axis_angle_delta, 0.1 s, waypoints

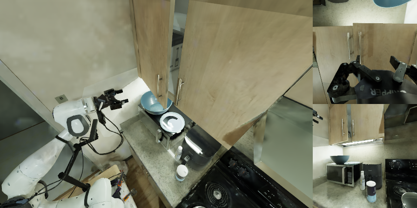R 379 296 721, 99 -13 -9, 13 99 1, 88. Camera 201 -239 1208, 41 55 -72, 80 -60 0

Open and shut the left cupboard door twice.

position: 0.1 0.0 0.0; rotation: -0.99 -0.13 0.07 0.8; gripper: 8.8
